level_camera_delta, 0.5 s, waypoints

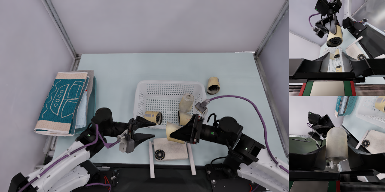R 74 722 277, -93 14 34, 23 94 26, 63. L -14 719 296, 99 8 -13, -15 69 -71, 45. Camera 959, -5 84 53, 100 6 0

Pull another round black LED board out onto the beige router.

R493499497501499506459 L514493495504508490501
